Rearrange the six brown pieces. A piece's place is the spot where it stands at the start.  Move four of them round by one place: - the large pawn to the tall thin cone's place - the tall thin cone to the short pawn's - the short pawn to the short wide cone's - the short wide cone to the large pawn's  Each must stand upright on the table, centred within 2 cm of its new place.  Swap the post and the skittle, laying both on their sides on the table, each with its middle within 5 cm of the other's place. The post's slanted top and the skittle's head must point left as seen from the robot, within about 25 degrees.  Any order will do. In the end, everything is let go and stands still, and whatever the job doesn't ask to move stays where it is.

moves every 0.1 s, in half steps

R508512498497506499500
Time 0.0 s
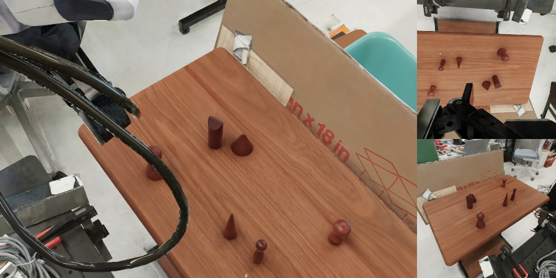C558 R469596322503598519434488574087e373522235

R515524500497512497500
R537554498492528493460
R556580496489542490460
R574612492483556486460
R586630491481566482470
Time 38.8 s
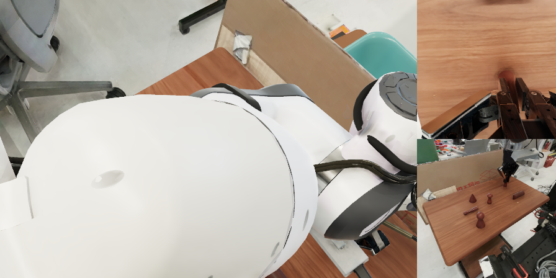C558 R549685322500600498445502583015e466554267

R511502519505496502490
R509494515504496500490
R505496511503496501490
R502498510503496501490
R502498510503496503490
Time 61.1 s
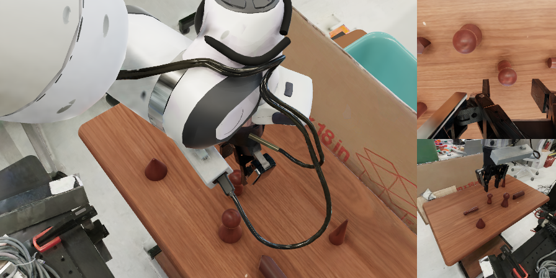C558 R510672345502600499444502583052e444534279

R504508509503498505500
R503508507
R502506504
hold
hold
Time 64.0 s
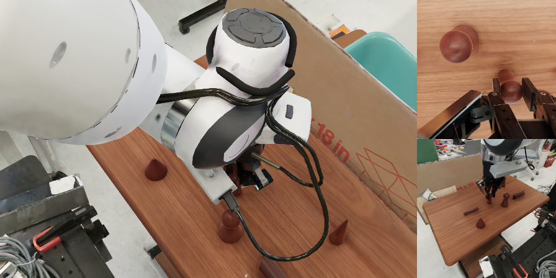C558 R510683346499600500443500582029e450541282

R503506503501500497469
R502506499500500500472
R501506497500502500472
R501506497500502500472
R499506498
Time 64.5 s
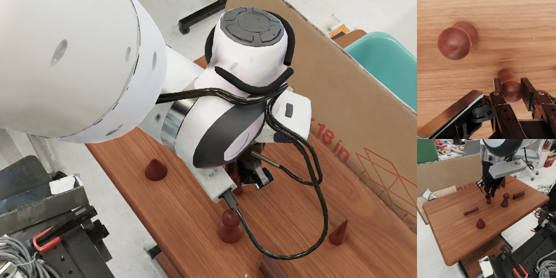C558 R511684346500600500443500582028e450541282

R499506498
R499506498
R499506498
R499506498
R499504498
R499504498
R498494501
R499484503
R503464525
R505444548
R507438578
R507438600
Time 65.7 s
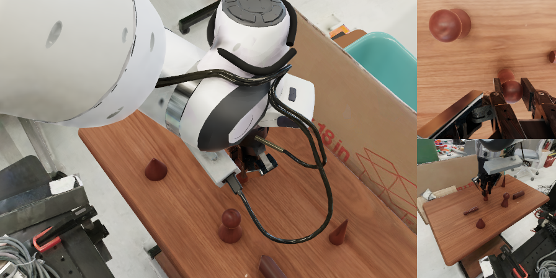C558 R513680352502600500443501582028e450541284

R504462604
R504488599
R502512572501500506490
R504524547501500506490
R505520524
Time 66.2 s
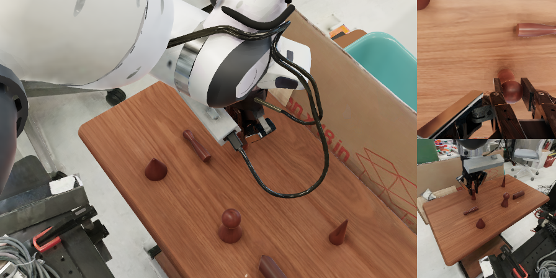C558 R513680366501600500443500582028e452547290

R505506511
R506496508
R501492506
R498494505
R497496503
R497496503
R497496503
R497496503
R497496503
R497496503
R497496503
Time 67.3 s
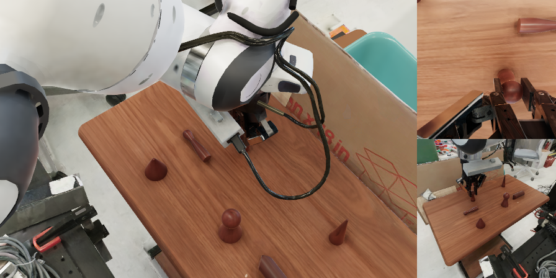C558 R514684367501600500443500582028e453550292

R496496502
R496496502
R496496502
R496496502
R496496502
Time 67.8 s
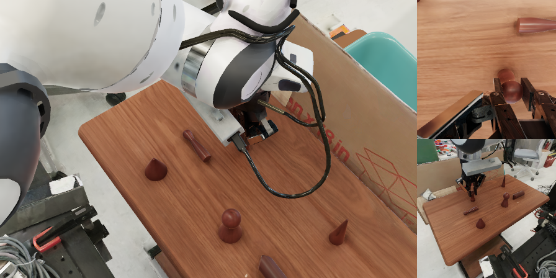C558 R514684367500600500443500582028e453550292

R497496499
R497496499
hold
hold
hold
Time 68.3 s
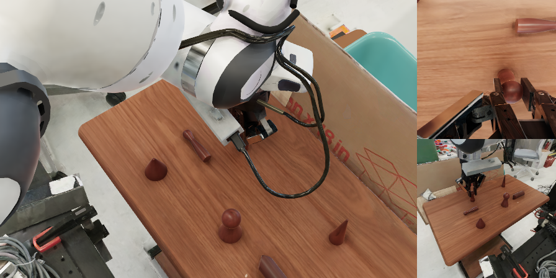C558 R514684368500600500443500582028e453550292

R499496498500500500523
R499496498500500500523
R499484498500500500523
R499472498500500500516
R495432494500500500507
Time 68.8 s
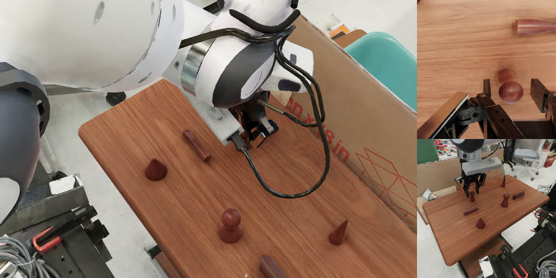C558 R513683367499600500443500582051e453550292

R490394487
R480360481
R472342469
R466366460499500498537
R466396456499500498537
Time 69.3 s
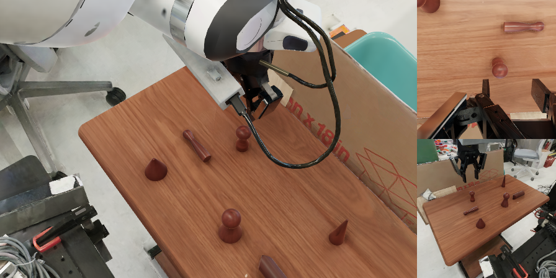C558 R512661367499600500443499582057e445539287

R473442462499500498534
R481476469499500498525
R486494475500500500516
R491500480500500500507
R495498485
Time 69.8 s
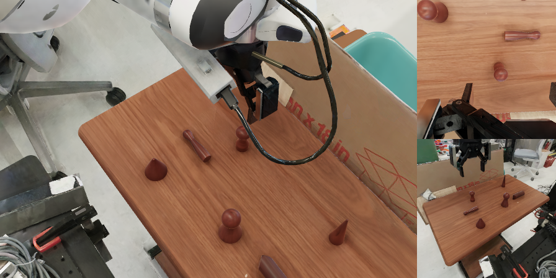C558 R509656365499600499443500582087e441534285

R496496486
R498494490
R498494492
R500494496
hold
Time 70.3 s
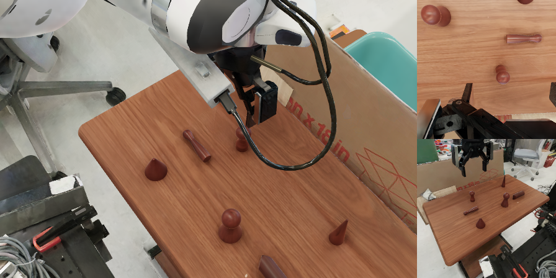C558 R509656363499600499443500582087e441534283

hold
R502502504
R503504503
R503502503
R503502503
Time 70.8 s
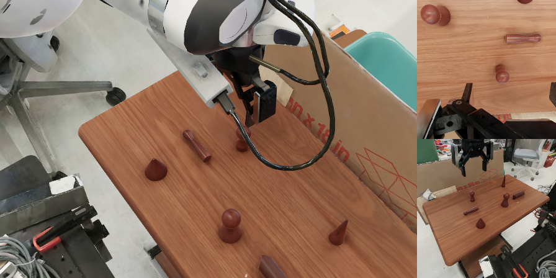C558 R509655363499600500443500582087e440533283

R503502501
R503502501
R503502501
R503502501
R503502501
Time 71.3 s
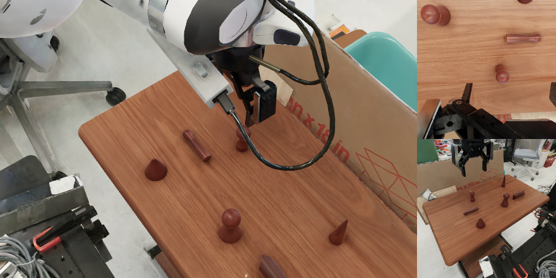C558 R509655363499600500443500582087e440533283

R503502501
R503502501
R503502501
R503502503
R503502503
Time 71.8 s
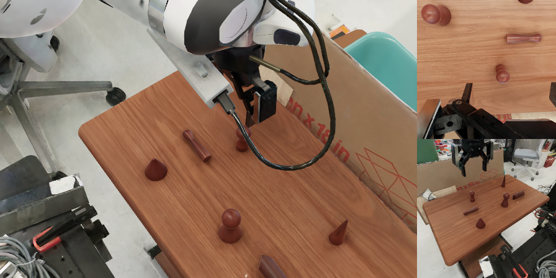C558 R509655363500600500443500582087e440533283

R503502503
R503502503
R503502503
R503502503
done
